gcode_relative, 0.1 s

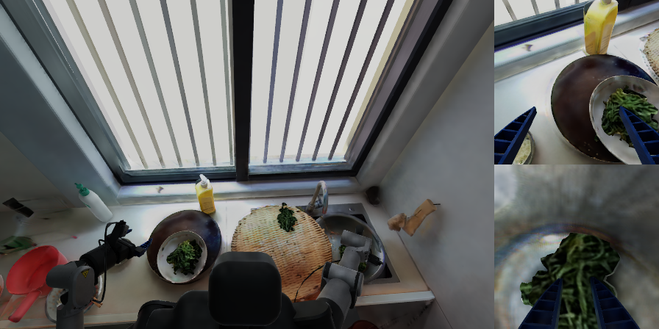R 388 -624 123, 7 -36 -93, -83 49 -26, 33. L 341 412 468, 76 -31 -58, -38 -92 0, 102. Camera -91 -27 1367, 69 -1 -73, 0 -100 1

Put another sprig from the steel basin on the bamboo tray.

T1 G91 G1 X0.5 Y0.4 Z0.2 A0.0 B0.0 C0.0 S27.3
